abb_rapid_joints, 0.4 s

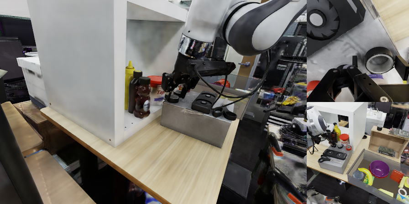R joints -28 2 43 -143 -29 151 72, 502 107 118, 24 -17 -96, 52 85 -3, 62. Camera 310 588 313, 46 -79 -40, -84 -54 10
MoveAbsJ [-28.0,1.5,42.8,-142.6,-29.2,151.4,71.9], vmax, fine, tool0;
g_MoveTo 61.9;

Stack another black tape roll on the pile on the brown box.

MoveAbsJ [-28.1,2.5,42.3,-142.7,-29.2,153.7,71.5], vmax, fine, tool0;
